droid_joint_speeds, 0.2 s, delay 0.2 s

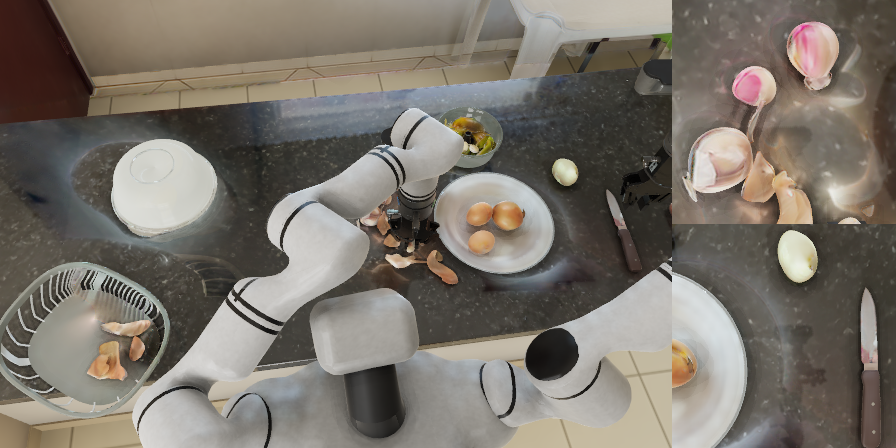R joints 65 21 -142 -45 -64 -111 171, 273 -478 163, 0 -1 -100, -12 -99 1, 20. L joints 39 100 20 31 8 77 -216, 324 -134 26, 8 -9 -99, -26 -96 7, 13. Camera -137 69 883, 52 -7 -85, -13 -99 0

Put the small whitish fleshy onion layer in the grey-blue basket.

[0.00, 0.00, 0.00, 0.00, 0.00, 0.00, 0.00, 0.68, -0.02, -0.04, 0.00, 0.02, 0.00, 0.00, 0.00, 1.00]
